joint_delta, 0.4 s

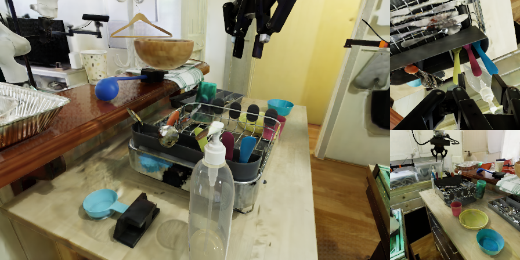R joints 5 -10 6 -117 20 109 -62, 493 176 337, -1 30 -95, -92 37 13, 36. Camera 399 615 390, 36 -82 -44, -91 -42 3

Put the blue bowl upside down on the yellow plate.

R466506490553427418635501
